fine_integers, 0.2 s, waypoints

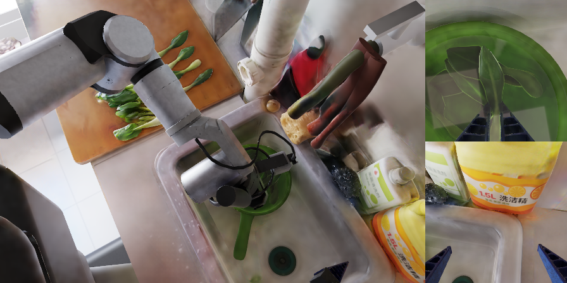R 437 -217 252, 80 13 -59, 17 -99 1, 103. L 412 54 55, 42 -12 -90, -15 -99 6, 13. Camera 227 -32 854, 17 30 -94, 87 -49 0
43678,-21716,25157,-27337,-2450,-13887,10340,41184,5393,5499,29671,-2100,6769,1287

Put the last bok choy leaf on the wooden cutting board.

43678,-21716,25157,-27337,-2450,-13887,10340,41261,5386,5916,29671,-2100,6769,830
